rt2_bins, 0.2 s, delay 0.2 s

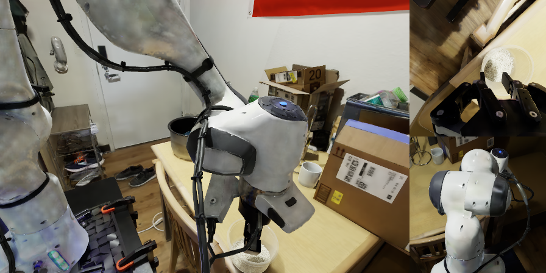R 387 -297 141, 6 6 -100, 73 67 9, 37. Camera 123 -473 573, 51 72 -47, 82 -57 3

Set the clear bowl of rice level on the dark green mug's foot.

0 128 128 128 128 128 128 150
